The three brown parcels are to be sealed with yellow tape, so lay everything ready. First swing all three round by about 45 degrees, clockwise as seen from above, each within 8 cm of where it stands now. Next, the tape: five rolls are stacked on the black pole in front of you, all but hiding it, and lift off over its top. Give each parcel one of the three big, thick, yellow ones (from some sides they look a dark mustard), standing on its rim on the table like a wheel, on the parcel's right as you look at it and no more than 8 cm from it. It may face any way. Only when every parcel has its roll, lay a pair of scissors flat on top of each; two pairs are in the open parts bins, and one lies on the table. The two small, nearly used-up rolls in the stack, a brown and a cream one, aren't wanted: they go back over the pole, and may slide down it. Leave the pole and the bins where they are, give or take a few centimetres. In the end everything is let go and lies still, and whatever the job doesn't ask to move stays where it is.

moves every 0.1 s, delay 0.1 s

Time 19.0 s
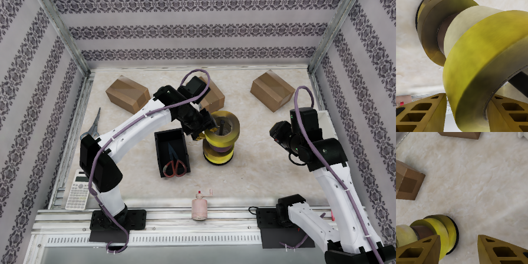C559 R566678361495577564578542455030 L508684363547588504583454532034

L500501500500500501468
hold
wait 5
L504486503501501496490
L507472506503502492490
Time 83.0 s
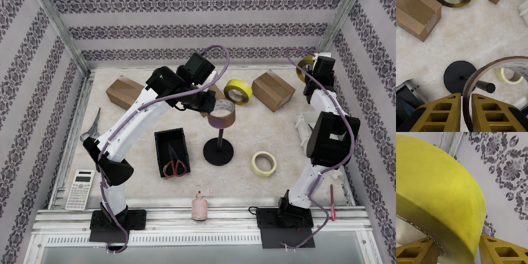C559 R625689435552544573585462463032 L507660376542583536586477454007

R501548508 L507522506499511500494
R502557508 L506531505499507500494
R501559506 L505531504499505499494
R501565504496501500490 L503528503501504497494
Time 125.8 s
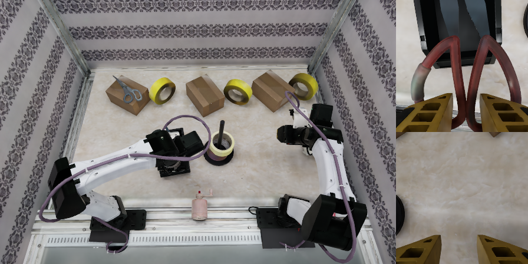C559 R579701371480582554598519507029 L476698342496595530600501510022

R536505489507501494500 L499498500
R537505490507500493500
R537506490507500493500
R536506490507500492500
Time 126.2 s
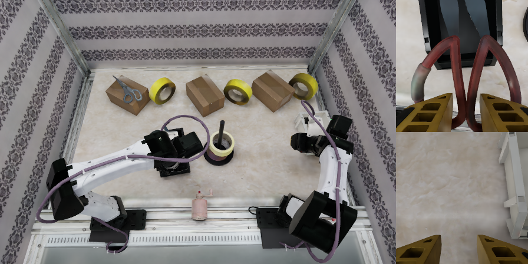C559 R593704367489581558599514500029 L475697342496595532599501511022

R536507491506500492500
R536508491506500492500
R534508493505500492500
R523507496504499495500
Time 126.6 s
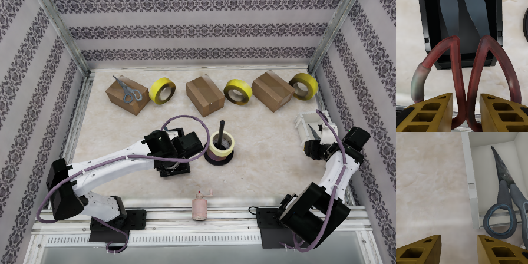C559 R607707362499578562600506494029 L475697342496595532599501511022

R518505498503498495500
R516504498503498496500
R517505497503499497500
R514505498502500498500
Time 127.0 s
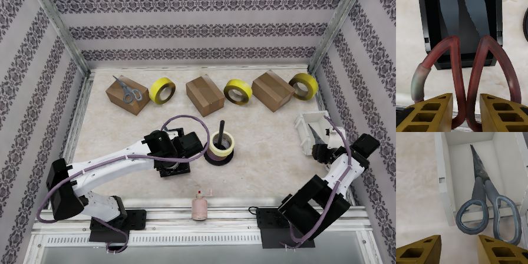C559 R614709360504577564600501492029 L475697342496595532599501511022

R510504499
R508503500502499499500
R507504499
R506504499502499499500
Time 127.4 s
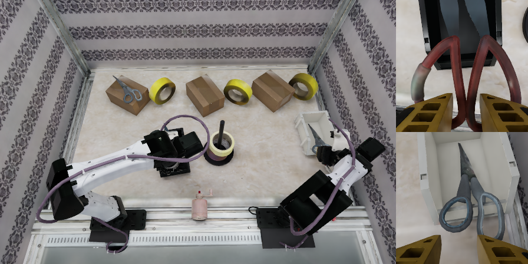C559 R618710359507576565600498491029 L475697342496595532599501511022

R506504499
R505504499502499500500
R503502500
hold
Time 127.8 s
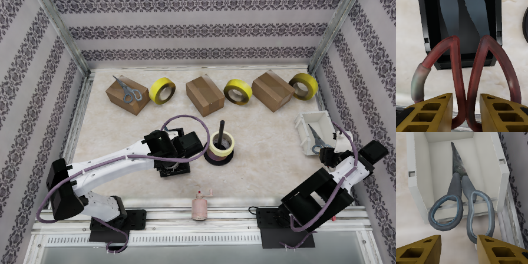C559 R621711358509575566599497490029 L475697342496595532599501511022

R498501502
R498502502
R498502501
R498502501
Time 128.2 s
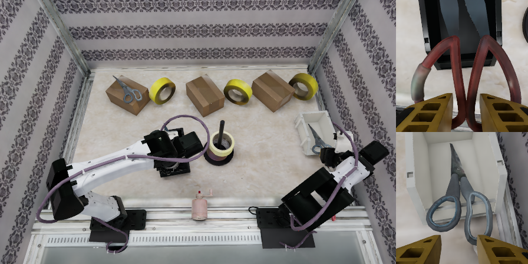C559 R621711358509574566599497490029 L475697342496595532599501511022

R498501500
hold
hold
hold
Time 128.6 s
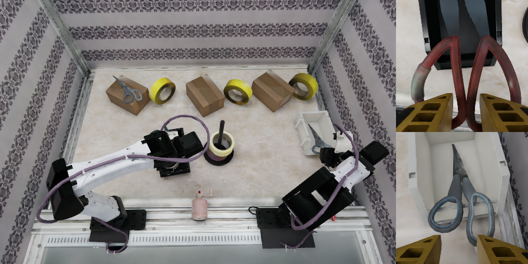C559 R621711359508574567600497491029 L475697342496595532599501511022

hold
R500501500499500500540 L504501514500502499490
R500501500499500500540 L508502527500503499490
R500500500499500500540 L513503540501505499490
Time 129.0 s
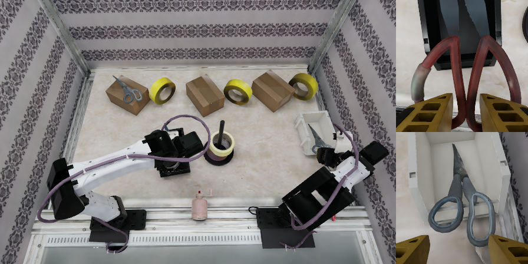C559 R621711359508574567600498491058 L475697343495595532599502510022

R500500500499500500525 L516503546502506498490
R500499500499500500514 L519502547502508496490
R500507499499501499500 L520501547502509496490
R501514499498502498500 L520501548502509496490
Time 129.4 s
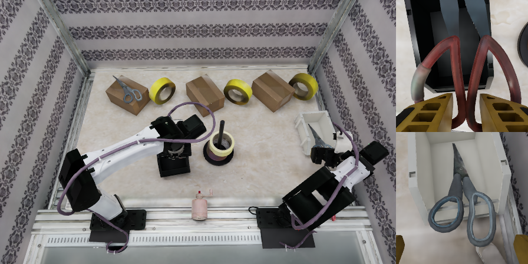C559 R621712359508574567600498491092 L478699356494595532600504508022

R501520498498502497500 L521501548502509496490
R504515499498502496500 L516501534502508496490
R506511503499502496500 L515500535502508496490
R508509507500502495500 L516500537503508496490
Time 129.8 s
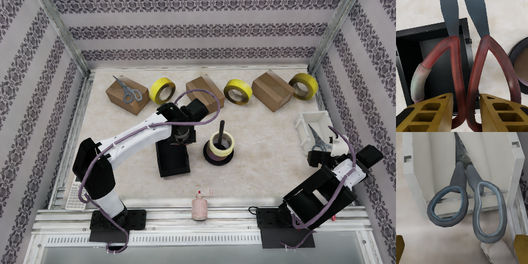C559 R620717357508575565600498491092 L482700368497594533600503502022

R507511508499503496500 L518501547503507496490
R506509506499503497500 L514502537503506496490
R507506507500503497500 L514502537503506496490
R508504508500503497500 L515500539503507496490
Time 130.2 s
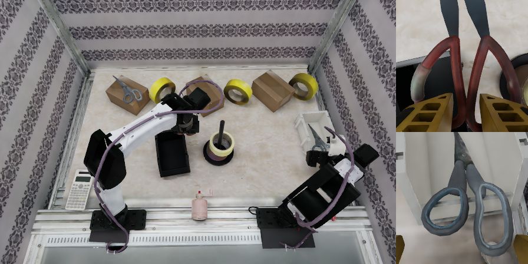C559 R620720359509576565600496491092 L486700379498594534600503497022

R506506510500503498500 L518500548504507496490
R505505508500503498500 L513501537503506497490
R506504508500503498500 L512503537503506497490
R506504508500503498500 L514501539503507497490
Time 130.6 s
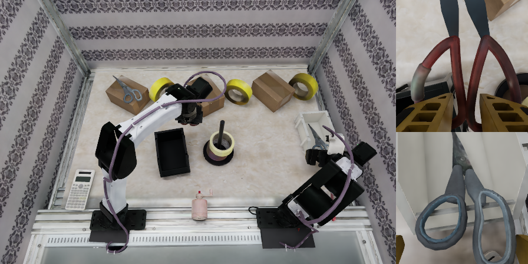C559 R621722362509575565600496491092 L490701390501593536600502492022

R506506510499503498500 L517501547504507497490
R506504508500503498500 L510503535502505498490
R506501505500503498500 L508505533501506499490
R506499502500503498500 L509504535501506500490
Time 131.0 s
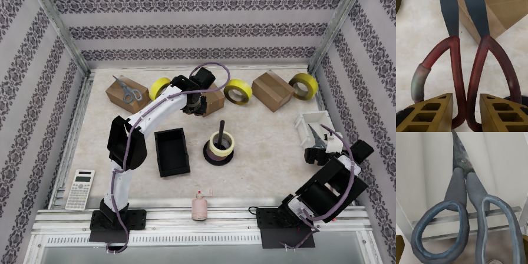C559 R621723364509576565600496491092 L494701402503592539599502488022

R505499502500503498500 L512503544502507499490
R505499501500503498500 L506506532501505499490
R505499501500503498500 L503513526500505500490
R504500501 L503516522499504500490
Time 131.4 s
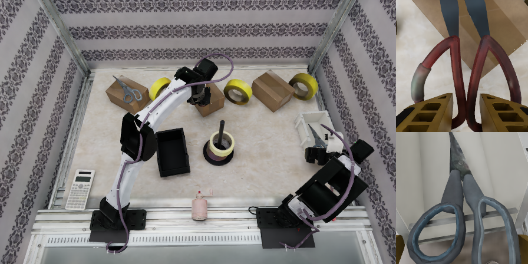C559 R622723364510575565599495490092 L498702413505590542599502483022

R502500501 L508516527500504499490
L505514520500503499490
L501517513
L499516508
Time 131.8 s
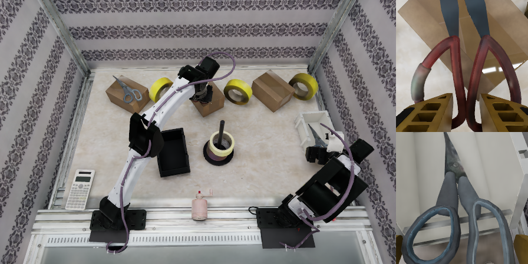C559 R623723364512575565599494489092 L501705419506590543598503481022

L501516510
L501519511
L502520511
L502520511
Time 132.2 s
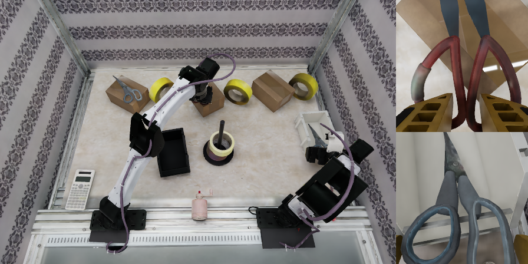C559 R623723364512575565599494488092 L501707419505591542598504480022

L501520511
L501521510
L501519510
L501513510501501497490
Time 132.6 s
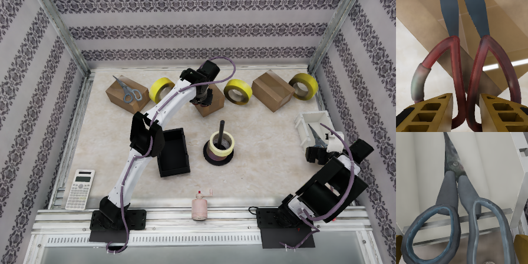C559 R622723364512575565599494488092 L501711419504591541598504480022

L501508510501501496490
L501505510502501496490
L501505510502501496490
L500505509501501497490
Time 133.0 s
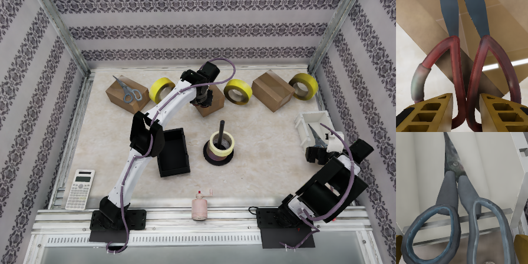C559 R622723364512575565599494488092 L501713420504591541598504480022

L500502509501501497490
L500501508502500497490
L501501506
L503502502
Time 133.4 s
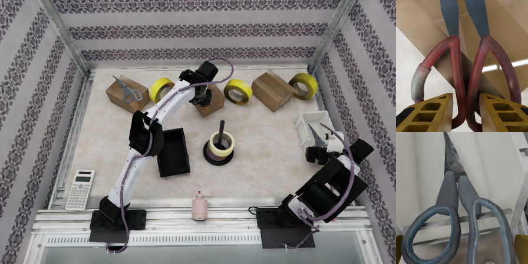C559 R622723364512575565599494488092 L500714421506591541598503480022

L503498500
L503498500
L502498500
L502498500
